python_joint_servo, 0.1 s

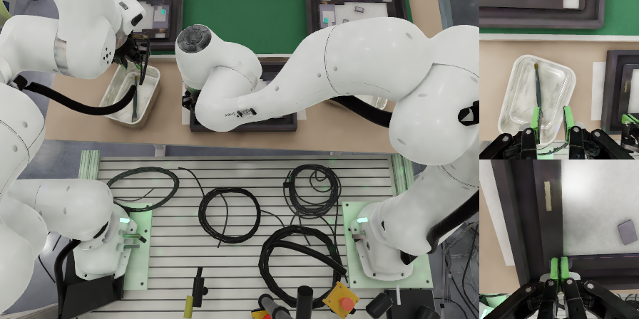R joints 38 16 23 -118 -9 132 66, 296 95 37, 0 0 -100, 2 -100 0, 0. L joints 0 -36 -19 -153 -11 128 -11, 378 286 159, 17 0 -99, 1 -100 0, 27. Camera -144 10 973, 31 0 -95, 0 -100 0
right.servo_j([0.655, 0.274, 0.401, -2.059, -0.153, 2.311, 1.152])
right.gripper.move(0.000)
left.servo_j([-0.001, -0.628, -0.339, -2.677, -0.186, 2.242, -0.191])
left.gripper.move(0.027)

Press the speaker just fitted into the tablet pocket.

right.servo_j([0.647, 0.237, 0.403, -2.063, -0.133, 2.285, 1.134])
right.gripper.move(0.027)
